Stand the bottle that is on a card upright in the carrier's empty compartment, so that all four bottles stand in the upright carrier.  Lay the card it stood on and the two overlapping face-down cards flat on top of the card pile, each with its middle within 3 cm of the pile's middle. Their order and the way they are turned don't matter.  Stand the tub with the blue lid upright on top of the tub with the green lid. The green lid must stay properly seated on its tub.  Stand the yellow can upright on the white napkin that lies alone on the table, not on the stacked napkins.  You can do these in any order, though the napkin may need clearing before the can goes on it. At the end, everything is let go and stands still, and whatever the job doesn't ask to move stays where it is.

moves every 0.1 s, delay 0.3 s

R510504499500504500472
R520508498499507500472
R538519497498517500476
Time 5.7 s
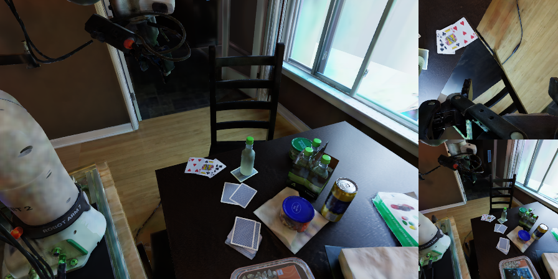C538 R458566401503596526423486563088e380482293

R554528495497526500486
R564535494496534500500
R568538494494539500500
R566537496493541500500
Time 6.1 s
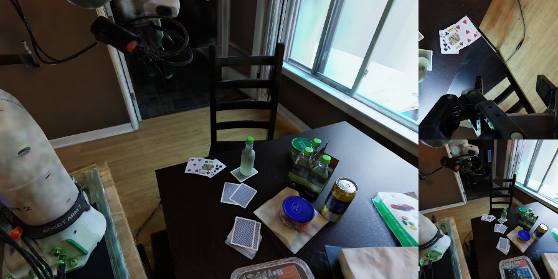C538 R463568401505596526429485569062e381480297

R564534499493543501500
R562532501494543501500
R561531502495543501500
R561532502495543501500
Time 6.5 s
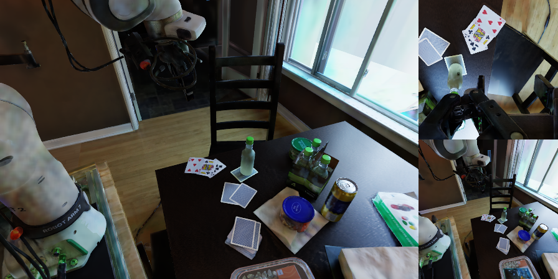C538 R481579397514597519460488591060e388475311

R561532502495544501500
R562534503496544501500
R564536504497544501500
R563538504497541501500
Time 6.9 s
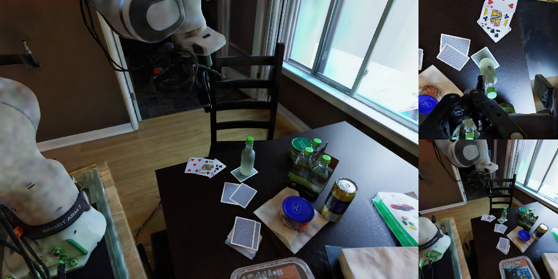C538 R497588396519598506503494600060e401472326

R562540503497538501500
R554539502497532502500
R547536501497526502500
R536529500497519502500
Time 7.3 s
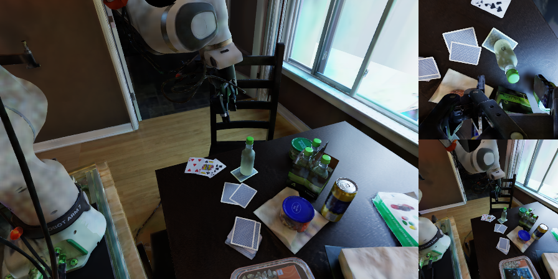C538 R513598395520598494544496590060e421473334

R526523499497514502500
R516513499497508501500
R510506498497505500500
R506500497496503500500
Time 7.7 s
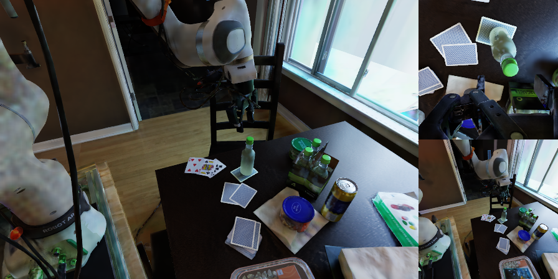C538 R525609395516598489564498577060e439478338

R504498496496502500500
R503497496496502500500
R503498497497502500500
R503499498
